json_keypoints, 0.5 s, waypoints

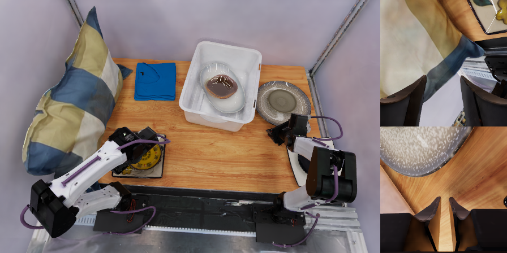R 353 -307 27, 65 2 -76, -65 -50 -57, 15. L 124 349 169, 27 59 -76, -55 -56 -63, 50. Camera -142 33 959, 47 2 -88, 6 -100 1
{"right": {"points": [275.1, -309.5, 118.1, 364.5, -298.4, 37.0, 341.7, -315.8, 17.0]}, "left": {"points": [91.3, 277.8, 259.9, 104.6, 329.1, 146.7, 142.8, 368.1, 190.6]}}

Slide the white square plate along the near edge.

{"right": {"points": [231.8, -285.4, 110.7, 299.0, -291.9, 9.5, 273.5, -321.2, 2.2]}, "left": {"points": [91.2, 277.9, 260.1, 104.5, 329.2, 146.8, 142.8, 368.3, 190.8]}}
